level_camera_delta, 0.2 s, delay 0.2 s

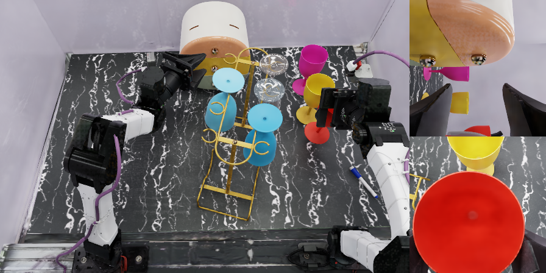R 322 748 506, -5 60 80, 100 6 1, 79. L -34 743 688, 52 3 85, 1 -100 3, 61. Camera 951, -3 86 51, 100 3 0

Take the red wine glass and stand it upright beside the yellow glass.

R503549514496501492459 L500499500500500500501
